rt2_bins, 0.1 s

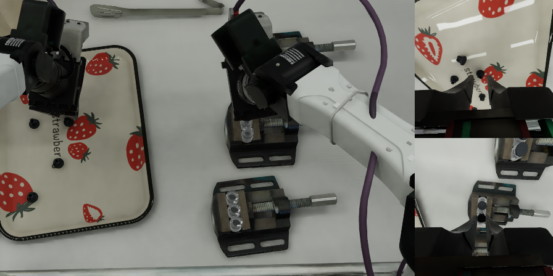R 348 -78 99, 43 7 -90, 18 -98 1, 17. L 371 244 40, 29 -4 -96, -14 -99 0, 24. Camera -5 5 857, 37 -2 -93, -1 -100 2

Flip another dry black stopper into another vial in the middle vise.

0 128 128 126 127 129 128 255 128 128 127 128 128 128 182
